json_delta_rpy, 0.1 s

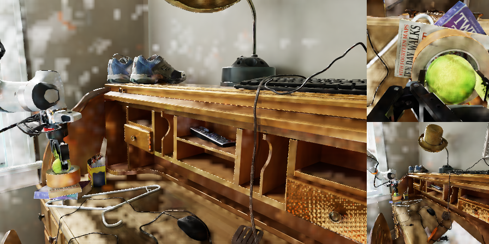R 664 233 120, 4 -3 -100, 20 98 -3, 61. Camera 236 -655 453, 78 59 -18, 61 -80 1

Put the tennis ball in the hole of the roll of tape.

{"arm": {"rotation": {"roll": 0.0, "pitch": 0.0, "yaw": 0.1}, "grip": 0.26}}
